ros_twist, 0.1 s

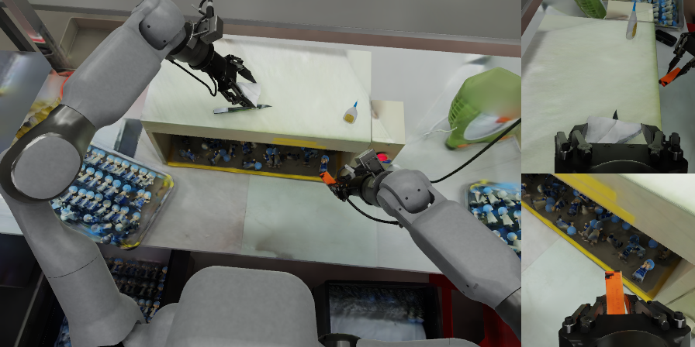R 444 -219 162, 37 33 -87, 65 -76 -1, 23. L 599 10 327, 5 -61 -79, -100 -9 0, 72. Camera 51 -46 1124, 39 2 -92, 9 -100 1

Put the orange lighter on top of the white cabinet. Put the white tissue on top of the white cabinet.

right_twist: {linear: {x: 0.013, y: 0.037, z: 0.048}, angular: {x: 0.05, y: -0.04, z: 0.34}}
right_gripper: {position: 0.000}
left_twist: {linear: {x: 0.058, y: 0.006, z: -0.018}, angular: {x: 0.00, y: 0.01, z: 0.07}}
left_gripper: {position: 0.059}
